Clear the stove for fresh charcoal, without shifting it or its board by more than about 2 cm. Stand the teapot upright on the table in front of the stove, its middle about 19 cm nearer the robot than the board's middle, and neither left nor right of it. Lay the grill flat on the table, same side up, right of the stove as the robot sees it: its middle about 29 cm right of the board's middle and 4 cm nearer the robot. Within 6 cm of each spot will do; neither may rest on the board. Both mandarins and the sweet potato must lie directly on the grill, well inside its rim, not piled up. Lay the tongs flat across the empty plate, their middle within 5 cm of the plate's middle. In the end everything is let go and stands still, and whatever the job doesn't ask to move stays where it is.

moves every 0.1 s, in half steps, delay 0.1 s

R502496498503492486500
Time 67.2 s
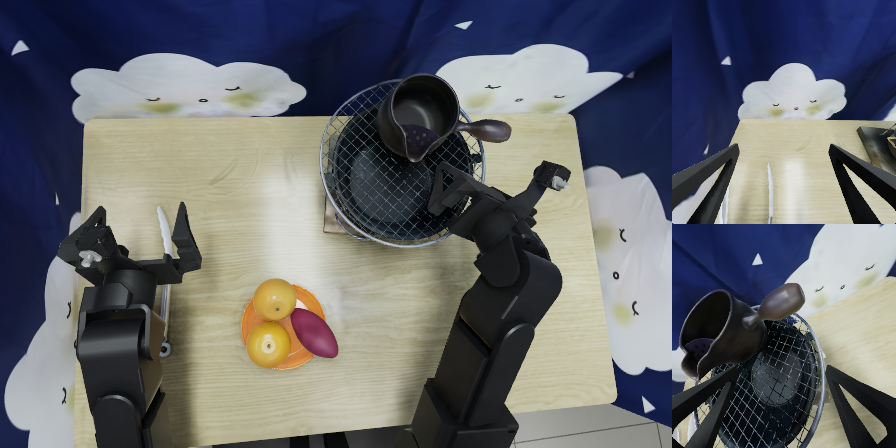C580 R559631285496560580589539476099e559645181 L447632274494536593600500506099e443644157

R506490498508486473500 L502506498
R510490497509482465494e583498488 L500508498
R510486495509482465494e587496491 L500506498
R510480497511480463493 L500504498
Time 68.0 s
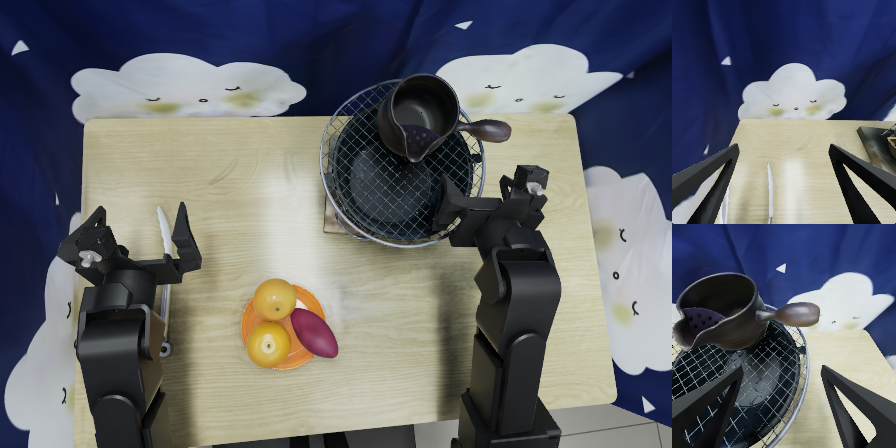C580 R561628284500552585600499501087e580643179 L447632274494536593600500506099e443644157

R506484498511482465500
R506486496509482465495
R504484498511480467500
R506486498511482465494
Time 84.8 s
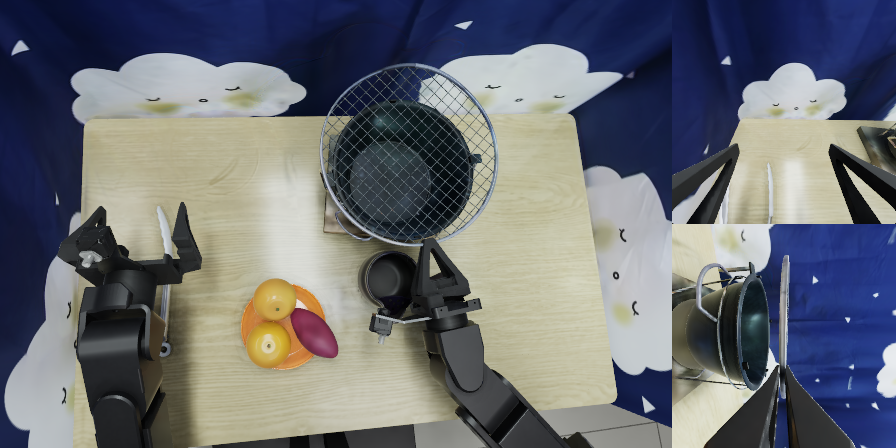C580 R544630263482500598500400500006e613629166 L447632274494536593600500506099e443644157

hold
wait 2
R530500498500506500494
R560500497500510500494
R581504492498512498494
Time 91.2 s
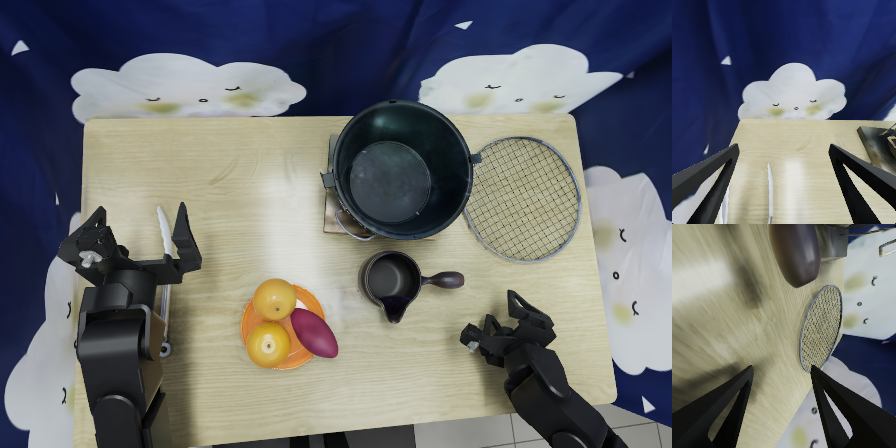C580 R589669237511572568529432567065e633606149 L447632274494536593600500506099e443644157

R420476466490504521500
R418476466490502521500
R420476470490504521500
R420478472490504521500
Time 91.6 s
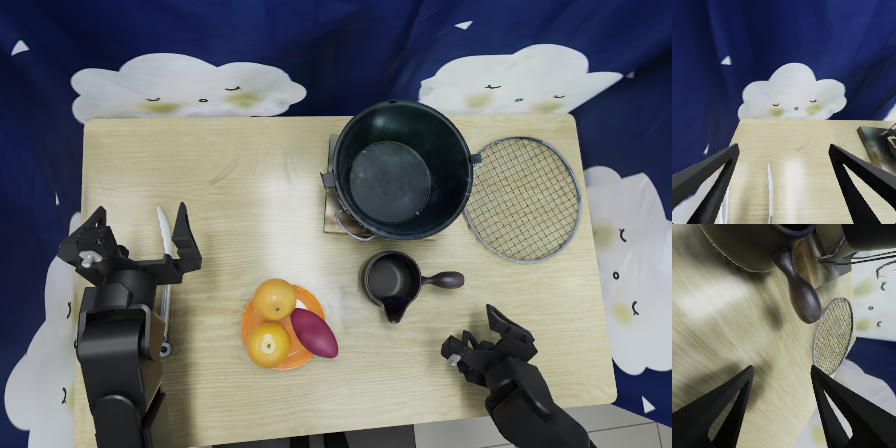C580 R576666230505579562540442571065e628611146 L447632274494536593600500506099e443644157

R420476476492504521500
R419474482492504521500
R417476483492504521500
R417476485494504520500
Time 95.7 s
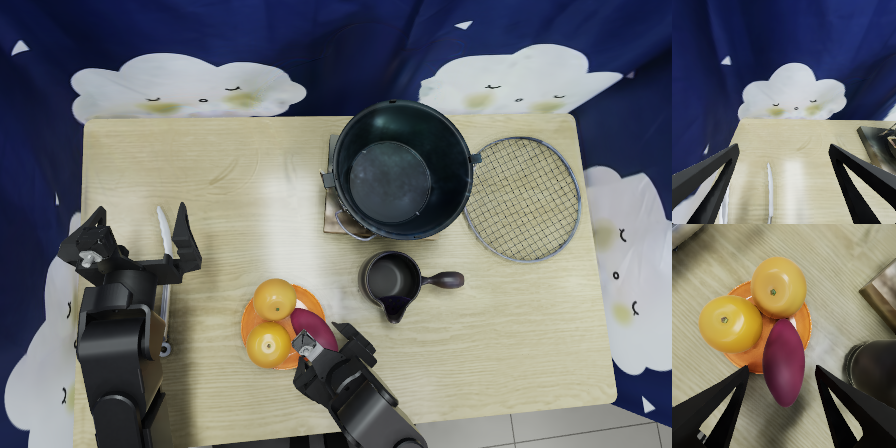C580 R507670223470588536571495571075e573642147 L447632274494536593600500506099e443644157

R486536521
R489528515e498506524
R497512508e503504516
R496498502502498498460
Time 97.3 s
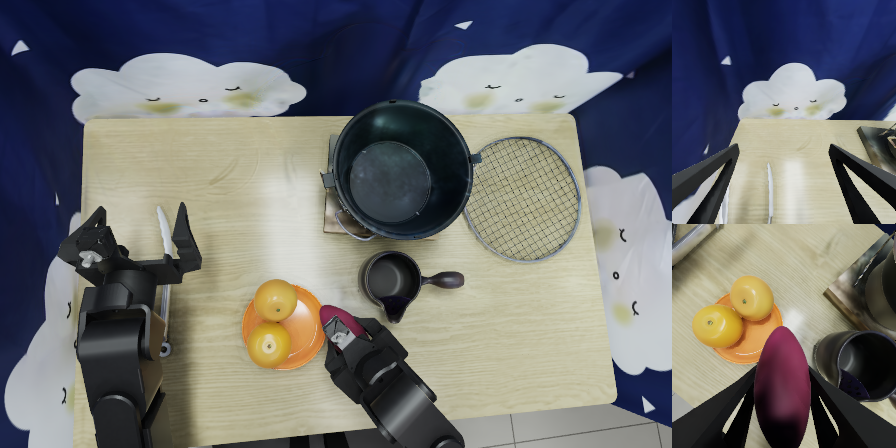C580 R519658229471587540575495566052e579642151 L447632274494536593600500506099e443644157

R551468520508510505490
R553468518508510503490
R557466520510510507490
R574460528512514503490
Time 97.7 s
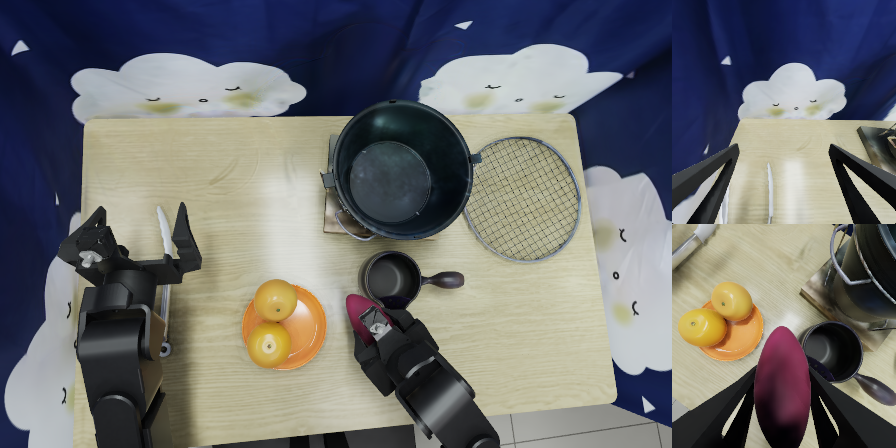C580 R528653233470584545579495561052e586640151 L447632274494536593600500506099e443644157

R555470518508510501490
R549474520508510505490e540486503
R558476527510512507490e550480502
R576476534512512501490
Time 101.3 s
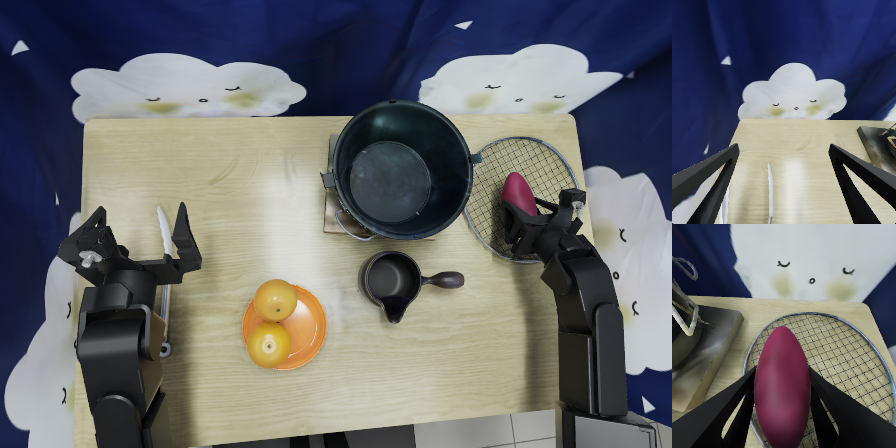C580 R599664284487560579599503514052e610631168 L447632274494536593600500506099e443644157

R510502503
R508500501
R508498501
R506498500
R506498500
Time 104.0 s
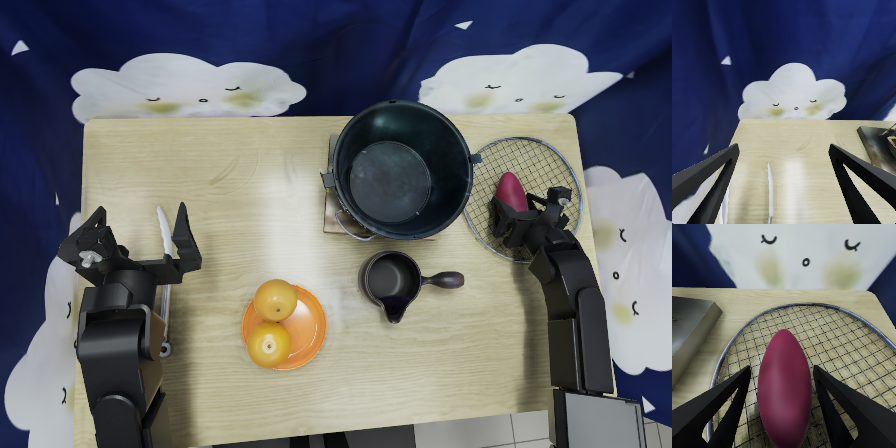C580 R603676288490559580599502511071e609632174 L447632274494536593600500506099e443644157

R488508497
R496504498
hold
hold
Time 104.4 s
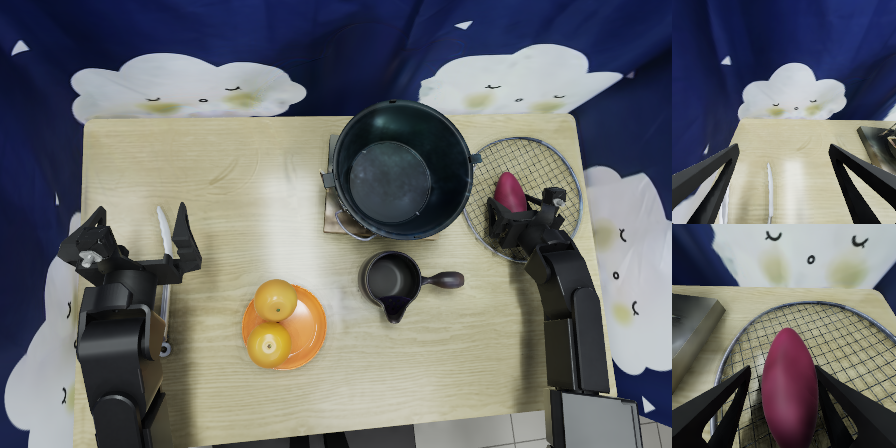C580 R601676288489559580599503512071e608632174 L447632274494536593600500506099e443644157

hold
hold
R500464474498500500517
R500426448498500500517
R475396436508496501510
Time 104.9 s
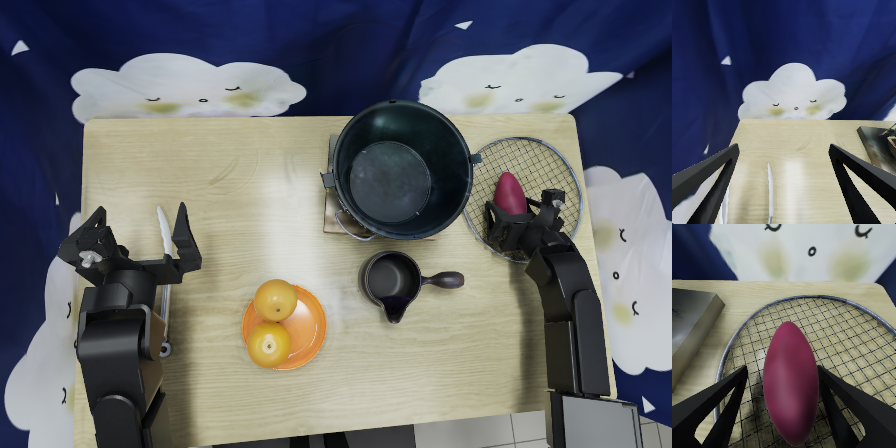C580 R601676284489562577599503511082e609632171 L447632274494536593600500506099e443644157

R451396440510492499500
R436416451508490499500
R431438459506492500500
R433452463506492500500
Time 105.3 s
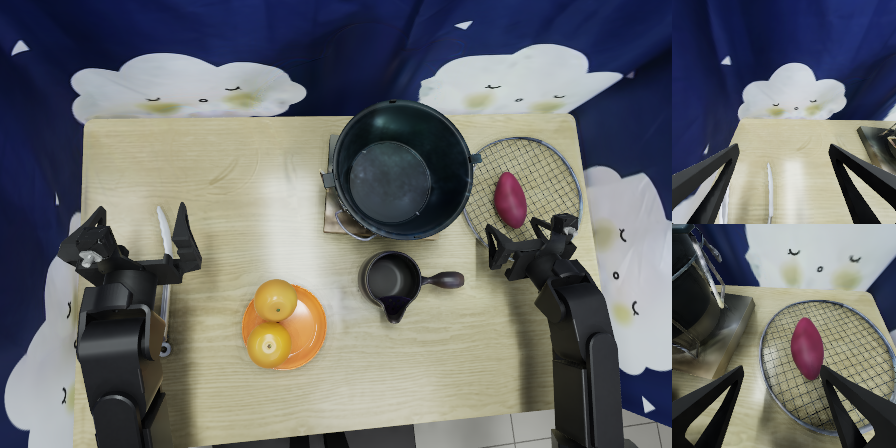C580 R593662272487562577599502515087e608631158 L447632274494536593600500506099e443644157

R456464476506494500500
R454468472502494500500
R450464466502494498500
R431458457504492500500
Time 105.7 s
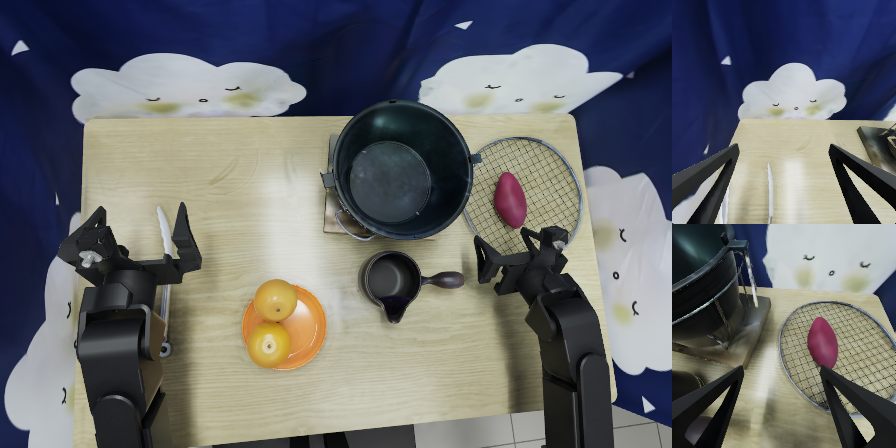C580 R585658267486562577599502517087e605632153 L447632274494536593600500506099e443644157

R452468472502494500500
R454466474504494500500
R450464466502494498500
R431462455502492502500
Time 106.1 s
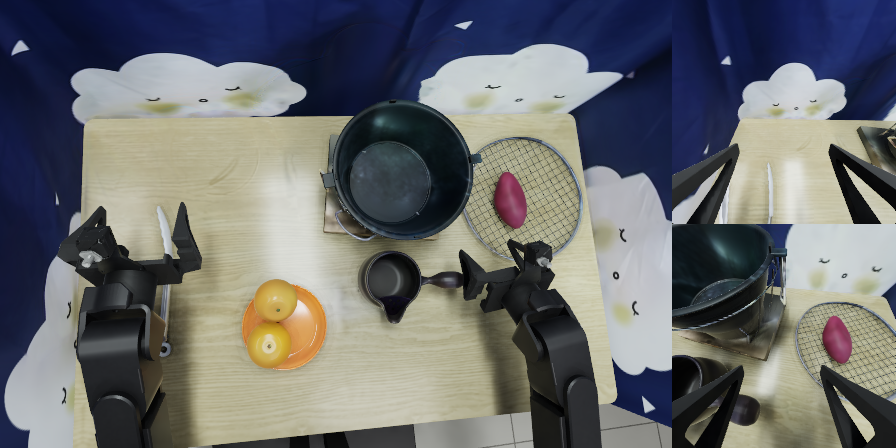C580 R576654261484563576598501520087e602633149 L447632274494536593600500506099e443644157

R452468472504494502500
R454470472504494500500
R448472466502494498500
R427470454502492502500
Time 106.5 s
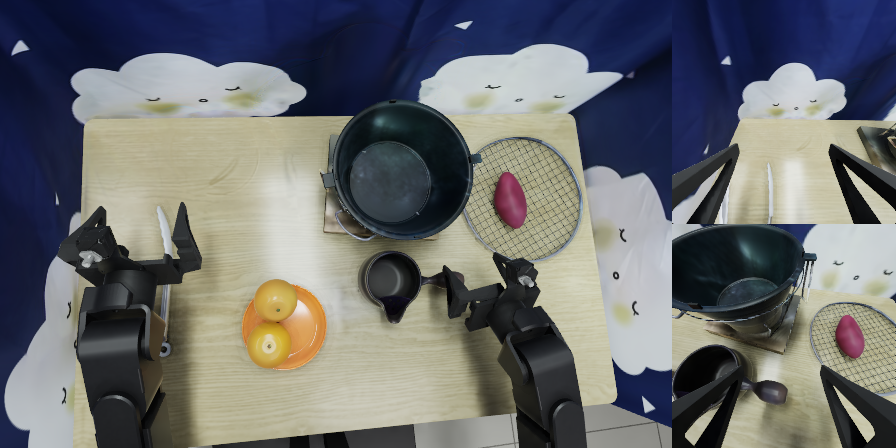C580 R567651254482564575597500523087e598634144 L447632274494536593600500506099e443644157

R452474470504494502500
R454476470504494502500
R449480464500494500500
R429478454500492504500
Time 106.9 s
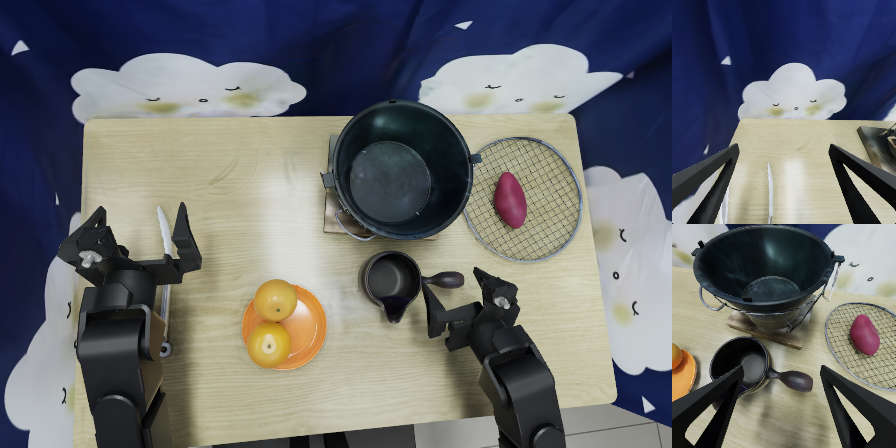C580 R557649248480564574596500527087e593635140 L447632274494536593600500506099e443644157

R454478472504494502500
R456484471502496502500
R449488464500496500500
R427488454500492504500
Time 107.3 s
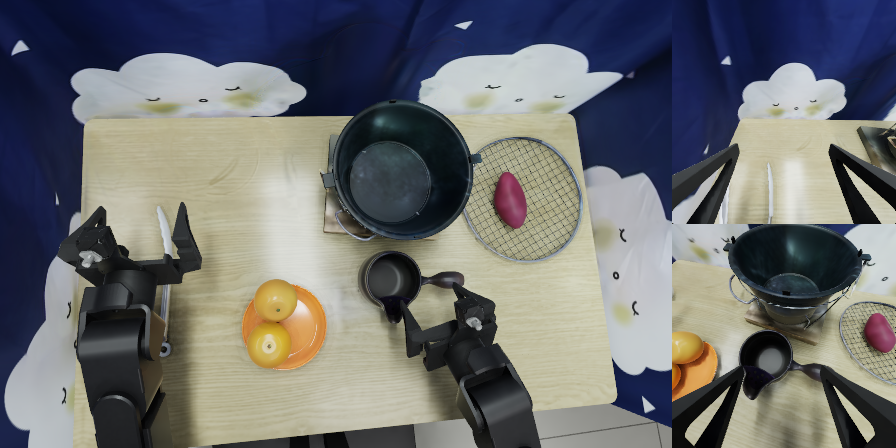C580 R548649242478565573596500530087e587635136 L447632274494536593600500506099e443644157

R456486471
R458490473
R450494468502496500500
R427498454498492506500
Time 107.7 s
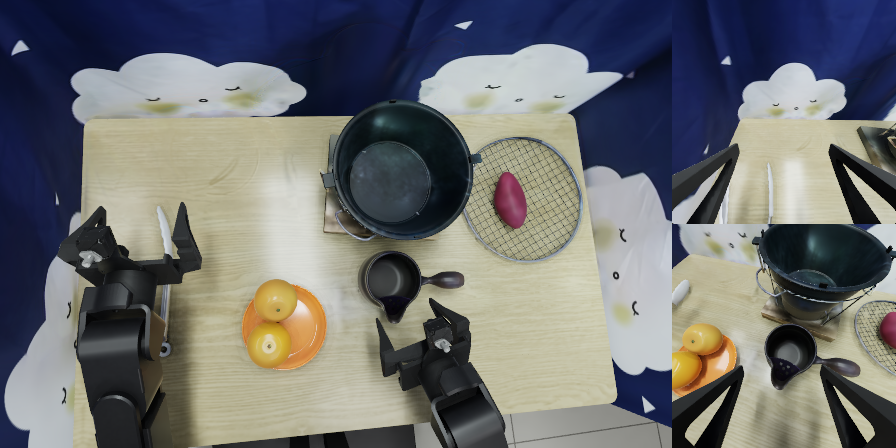C580 R538649235476566572595499532087e580635131 L447632274494536593600500506099e443644157

R458494473
R460498475
R452504470502496500500
R431514455496494502500e480490476
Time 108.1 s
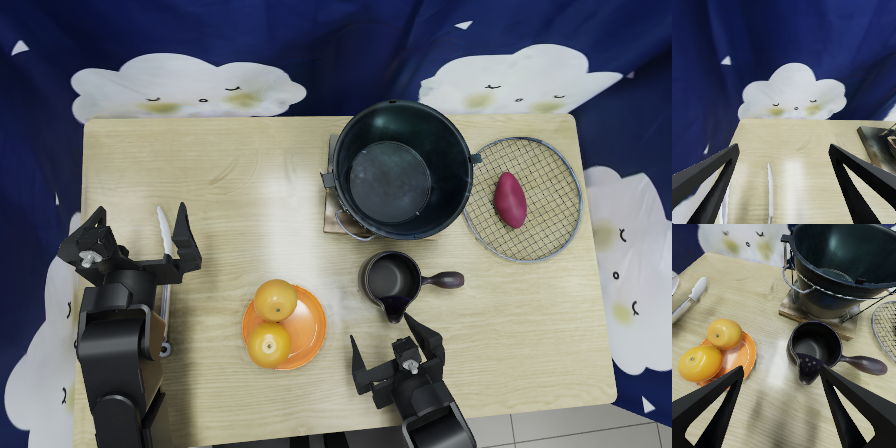C580 R528649230474565571594499535087e574634127 L447632274494536593600500506099e443644157

R458514469e500496494
R454518470496492502500
R450522468498494500500
R437532455494494500500
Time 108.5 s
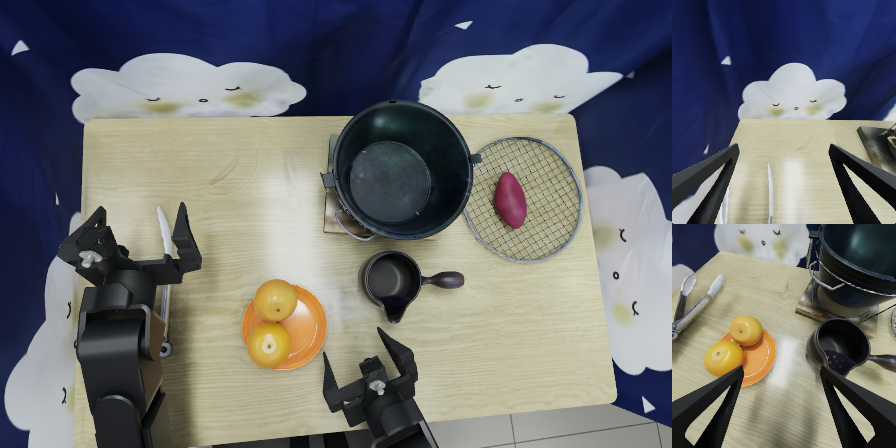C580 R518651225471565571592499538087e571633124 L447632274494536593600500506099e443644157

R456524469494496502500e498498498
R483512485496498502505e527508518 Le500500502
R475514482500494498505
R477510486e515506515 Le500500502
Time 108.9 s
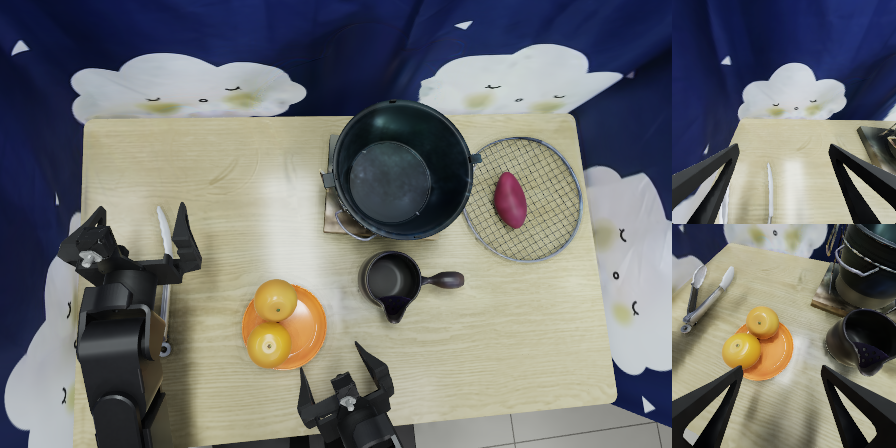C580 R511654219470566569592500539090e569632123 L447632274494536593600500506099e443644157

R485510489e521510520 Le500500502
R473512484498494500500
R479512488e511508517 Le502500502
R487512489e518508521 Le500500502
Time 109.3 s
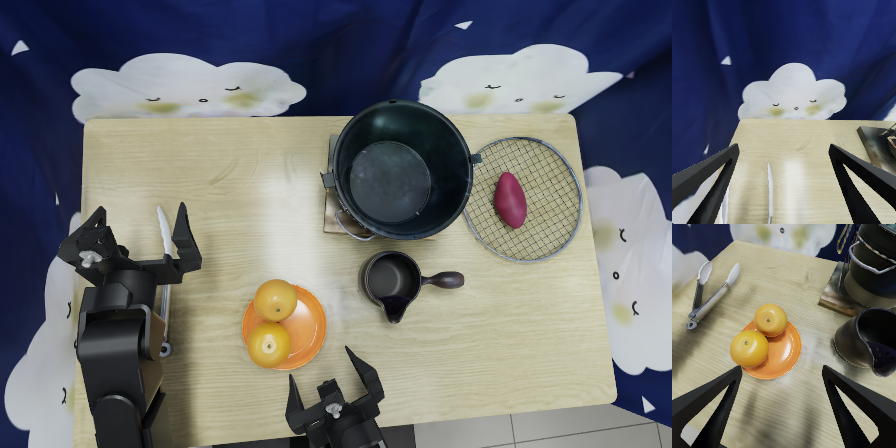C580 R506656217469567568591500541091e572634126 L447632274494536593600500506099e443644157

Re528512530 Le500500502
R504502502e532512533 Le500500502
R481512486
R481512486e507506515 Le500500502
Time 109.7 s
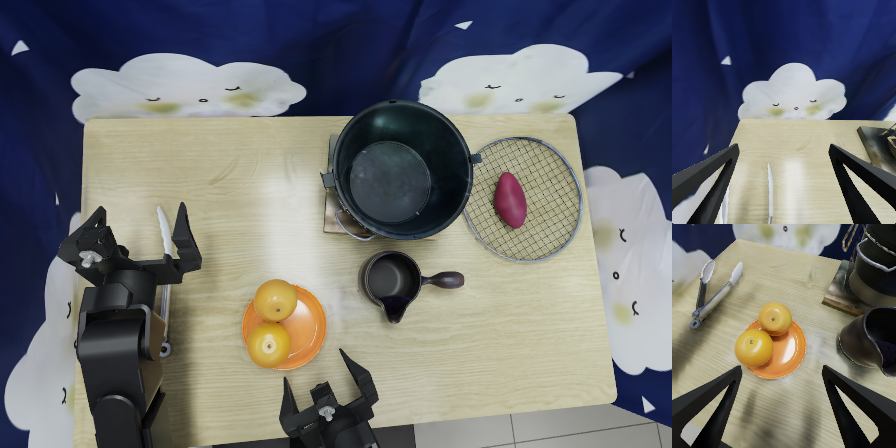C580 R505657216469566568591500542091e574635130 L447632274494536593600500506099e443644157

R483512485
R492504493e514508523 Le500500502
Re522510532 Le500500502
Re529512538 Le500500502
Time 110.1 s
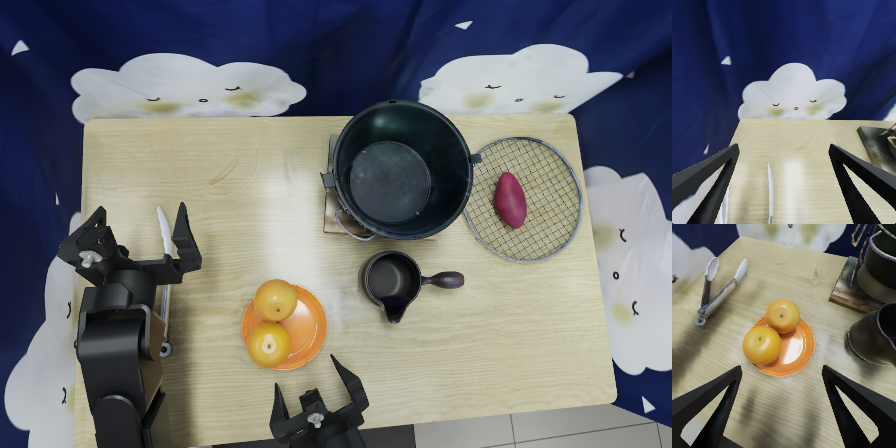C580 R501658214469567567591501542091e574636131 L447632274494536593600500506099e443644157

R487508491500496498500
R487508491e508506521 Le500500502
R494508494e514508527 Le500500500
R488506495500498500500
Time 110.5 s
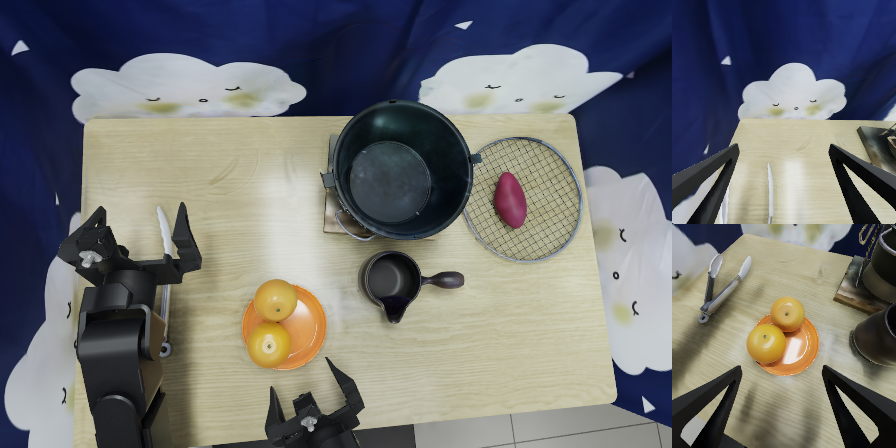C580 R499659213468567567590501543091e576638136 L447632274494536593600500506099e443644157

R492508495e510506525 Le500500502
R499510492e514508529 Le500500502
R492506495
R494506496e508506525 Le502500502
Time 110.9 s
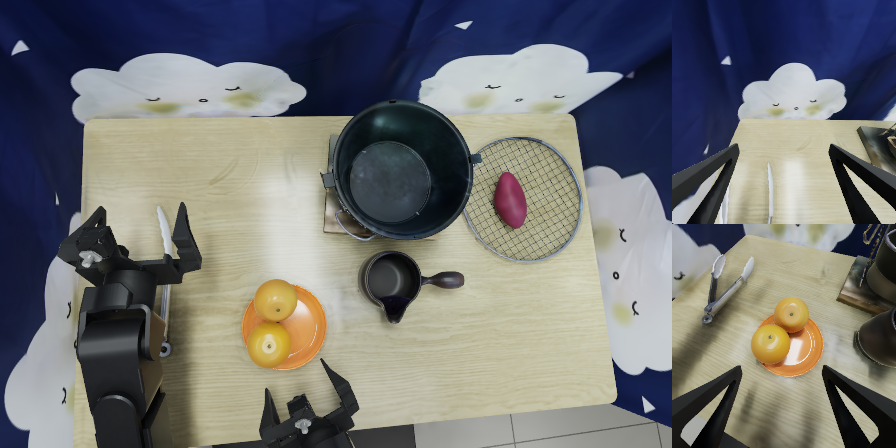C580 R498659212467567567590501543091e577639140 L447632274494536593600500506099e443644157

R491510489
R494504498e506506525 Le500500502
R494508494498498498500
R496504498e508506527 Le500500502
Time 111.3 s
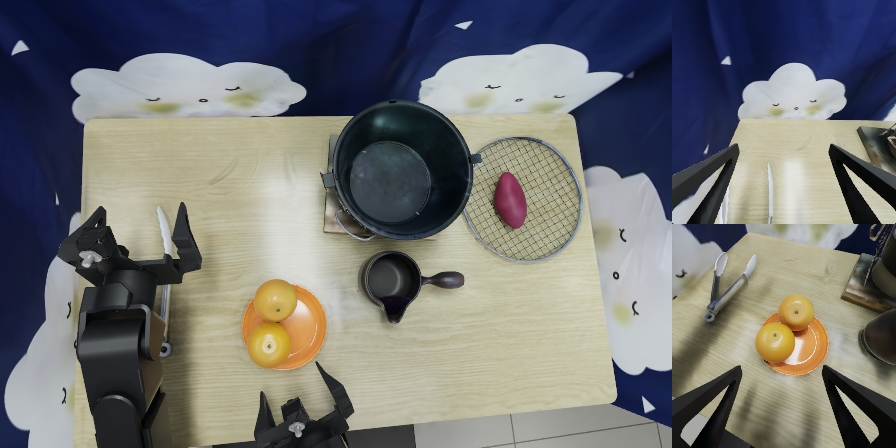C580 R495660211467567566590501544091e577640142 L447632274494536593600500506099e443644157

R498508496
R500506498e510506525 Le500500502
R498508496
R500506498e510506527 Le500500502
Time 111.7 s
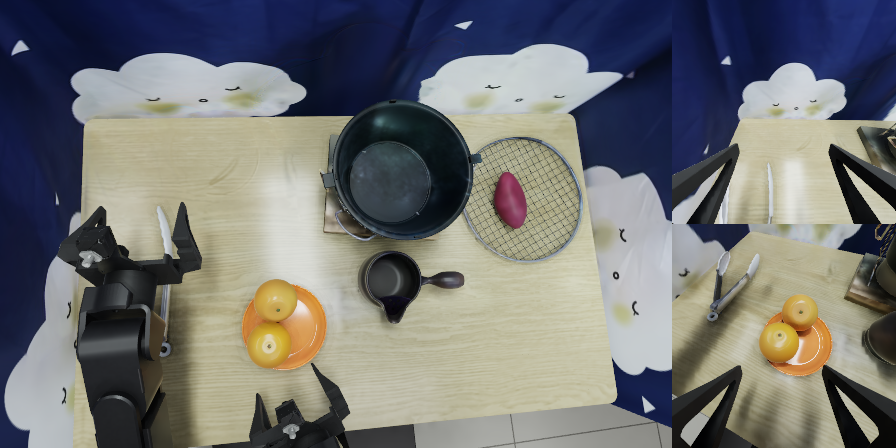C580 R494660210467567566590501545091e577641145 L447632274494536593600500506099e443644157

R500510494
R500508496e510504527 Le500500502
R498510494
R494508496
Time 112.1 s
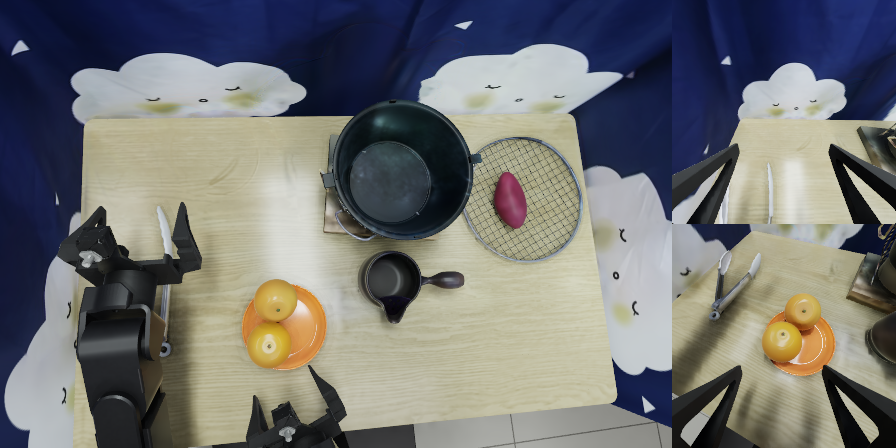C580 R493661209467567566590501545091e577642148 L447632274494536593600500506099e443644157

R498508496
R502506496
R502502498
R502502498
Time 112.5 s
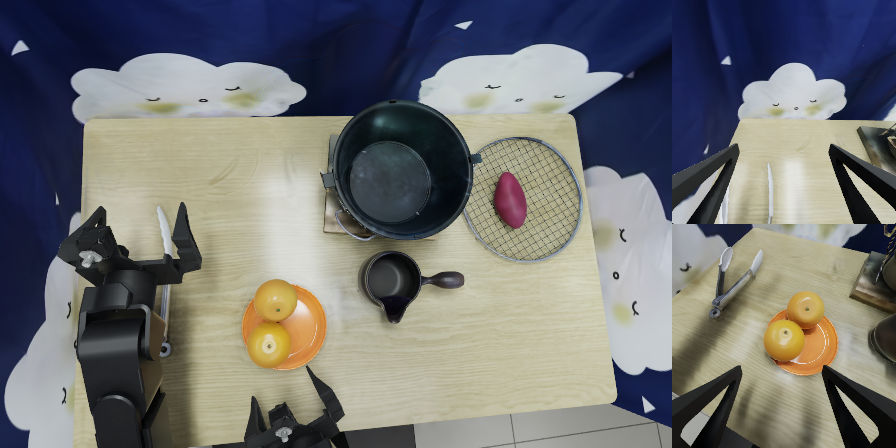C580 R492662209467568566589500545091e577642149 L447632274494536593600500506099e443644157

R502502498
R504502498
hold
hold
hold
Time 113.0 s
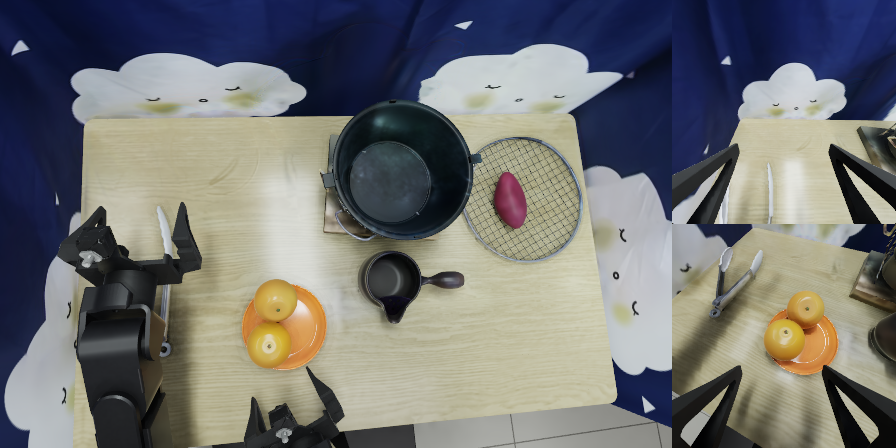C580 R492662208467568566589500545091e576642149 L447632274494536593600500506099e443644157

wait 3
R492520519496498498500
R483540541492498495500
R486540545496500494500
R484538545494502496500
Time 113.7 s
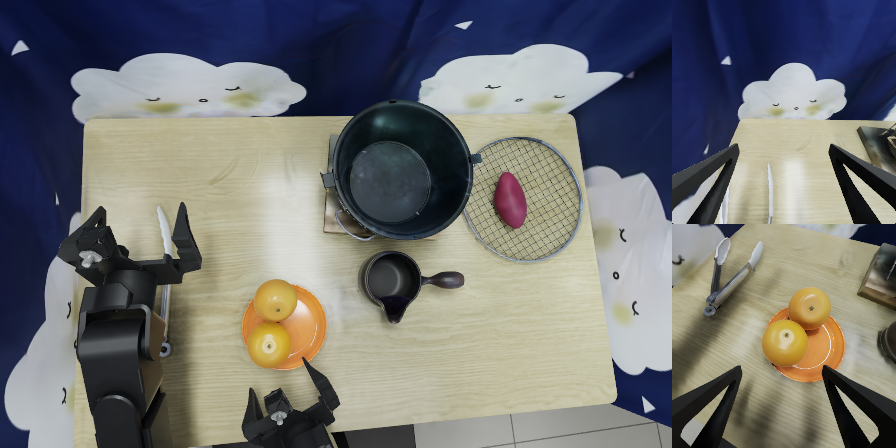C580 R491666213467570563589500546091e575643154 L447632274494536593600500506099e443644157

R481546541492502497500
R482546547
R485540541
R492528519498500498460
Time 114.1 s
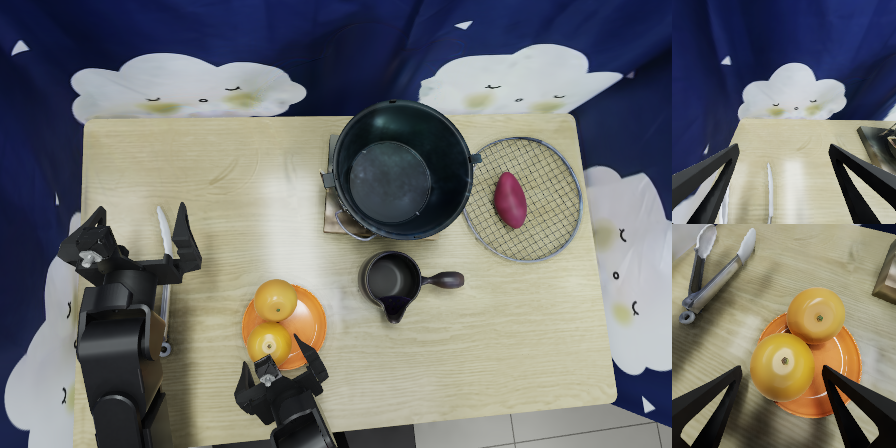C580 R487674220468572561589500546091e571645160 L447632274494536593600500506099e443644157

R497512508498500498460
R500502504498502500467
R500500502500502502474
R500500504500502502474
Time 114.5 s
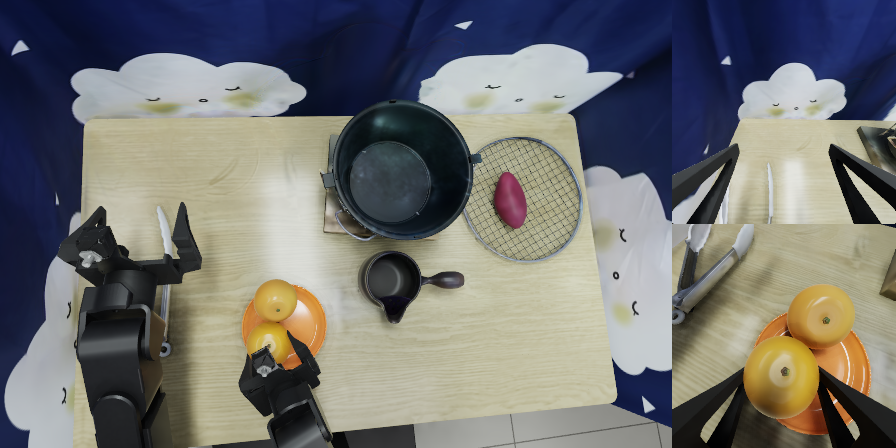C580 R486676222469573561589499546072e570645162 L447632274494536593600500506099e443644157

R500502502498502500474
R501456490
R500408478
R523388494503504508490
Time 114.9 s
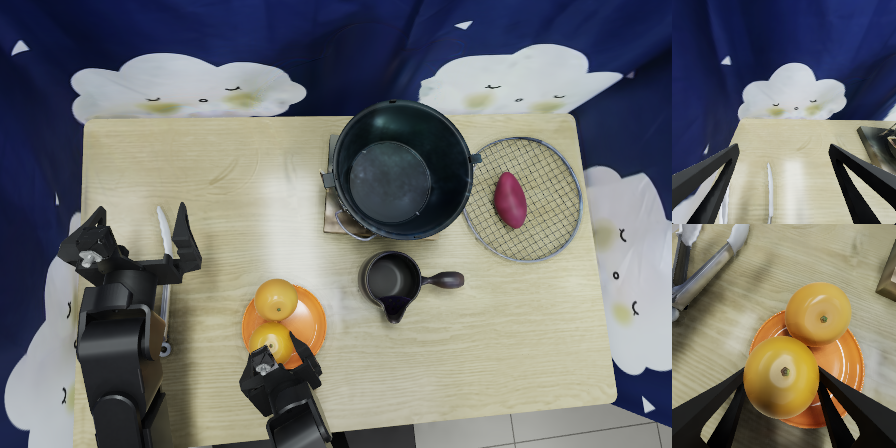C580 R488674221472575560589497545072e570645162 L447632274494536593600500506099e443644157

R549396510503508512490
R572428526504510506490
R580452532504512504490
R574464532502510504490
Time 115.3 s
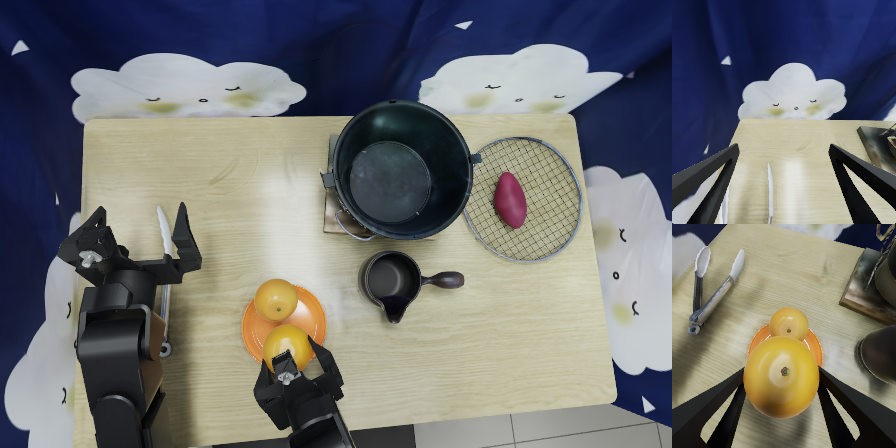C580 R496659223473575561591500541072e574644161 L447632274494536593600500506099e443644157

R547472520502506504490
R550468526504508502490
R558466527502508502490
R571460536504510502490
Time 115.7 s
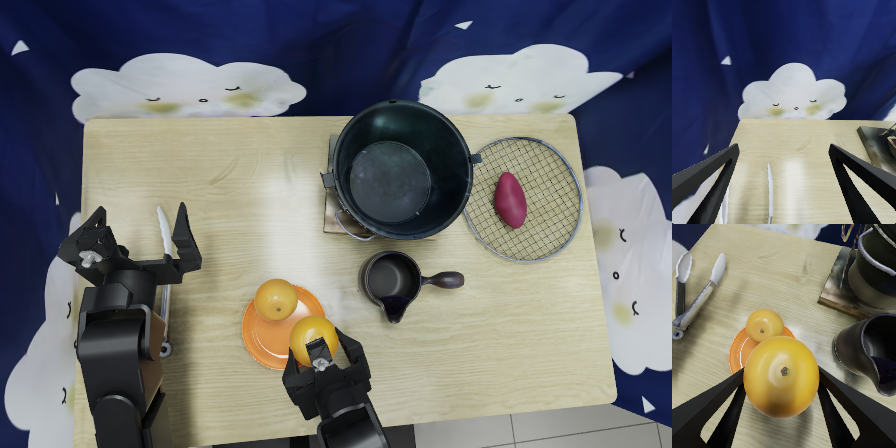C580 R506656226476576561593501536072e581643162 L447632274494536593600500506099e443644157

R552468526504508502490e532492500
R546468524504506504490e528492498
R558470525502508504490
R574464530502510502490
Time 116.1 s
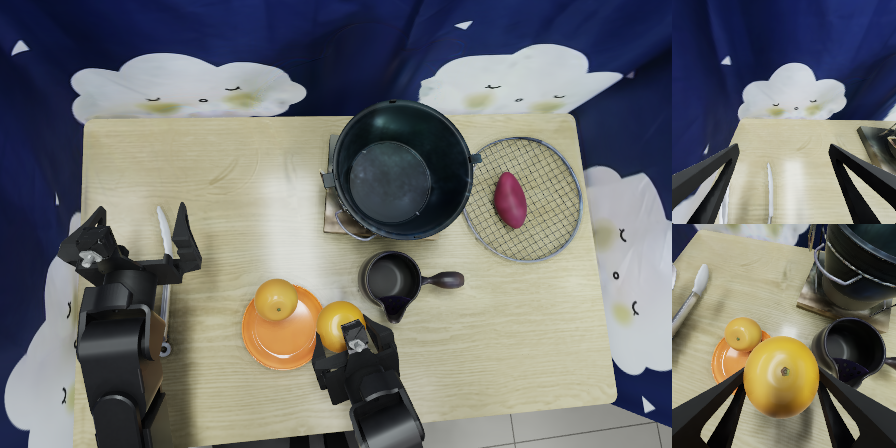C580 R517652232479576562595502531072e587641164 L447632274494536593600500506099e443644157

R551472520502506500490
R548466528506506502490
R558470529504506502490
R575466538504510500490
